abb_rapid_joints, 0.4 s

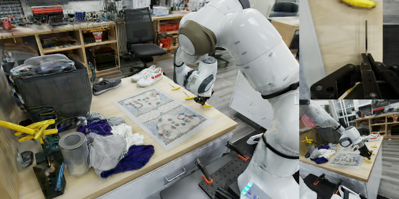R joints -150 -44 139 -128 75 170 108, 518 -239 20, 23 -30 -93, -6 -95 29, 5. Camera -142 538 657, 72 -44 -53, -52 -85 0
MoveAbsJ [-150.1,-44.4,138.9,-127.9,74.8,170.3,108.0], vmax, fine, tool0;
g_MoveTo 4.6;

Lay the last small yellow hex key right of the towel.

g_MoveTo 20.3;
